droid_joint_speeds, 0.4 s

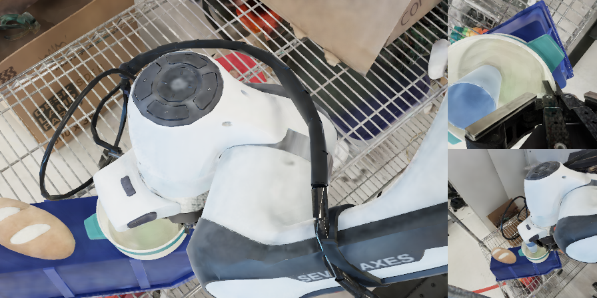R joints -7 27 31 -118 -22 142 -88, 553 236 175, 4 3 -100, -82 -57 -5, 4. Camera 340 332 864, 35 -26 -90, -60 -80 0

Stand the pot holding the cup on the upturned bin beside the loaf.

[0.00, 0.00, 0.00, 0.00, 0.00, 0.00, 0.00, 1.00]
